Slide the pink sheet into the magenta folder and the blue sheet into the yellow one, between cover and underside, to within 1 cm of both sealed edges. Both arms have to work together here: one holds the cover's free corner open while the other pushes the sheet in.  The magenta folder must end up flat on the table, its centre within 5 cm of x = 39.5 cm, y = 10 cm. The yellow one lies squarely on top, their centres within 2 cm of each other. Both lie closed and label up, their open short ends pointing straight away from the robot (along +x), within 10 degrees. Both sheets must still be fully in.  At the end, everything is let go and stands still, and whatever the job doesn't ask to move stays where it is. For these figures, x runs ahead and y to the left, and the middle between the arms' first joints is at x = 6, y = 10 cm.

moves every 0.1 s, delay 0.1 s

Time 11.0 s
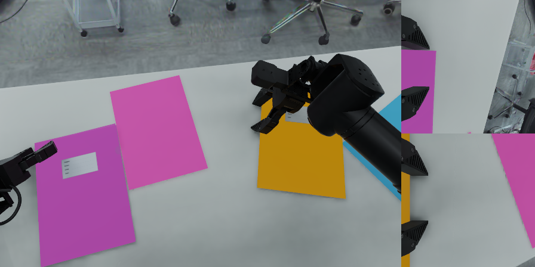C567 R541693346463593504513501599072e606626268 L400688322507575566595475518060e403645199

R500499502 L511499502501503501500
L506499501
L502499501
hold
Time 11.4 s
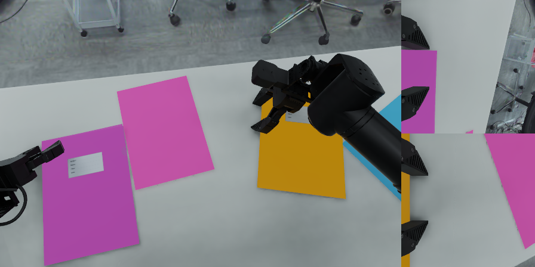C567 R541693346463593504513501599072e605626268 L403688323508574567596476515060e403645200

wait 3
R498498500 L498497500
R496497500 L496496500
R494489501 L495487500
R493482501 L495478500
R494472502 L509474503501499502500
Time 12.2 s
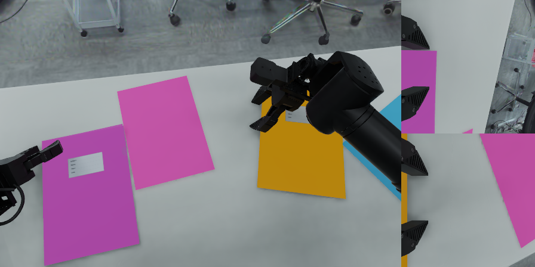C567 R540690346463593504513501599072e605625269 L402685322509575566596475515060e403645200

R495468501 L525476504502499503500
R498473501 L550484506503499503492e518515508
R500481501 L562492508502498505492e524517509
R501491500 L573497507502499504490
